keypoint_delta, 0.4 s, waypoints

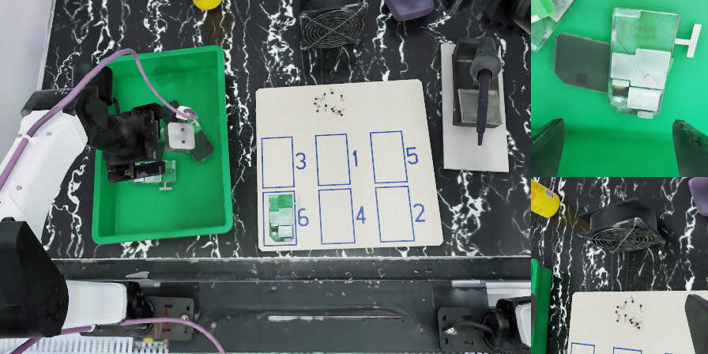R 217 520 407, -29 38 88, 87 49 8, 88. L -290 769 287, 27 95 13, 8 11 -99, 63. Camera 850, -8 95 30, 100 8 0

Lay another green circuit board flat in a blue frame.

R500500500500499500500499500 L498526501506498494516495503
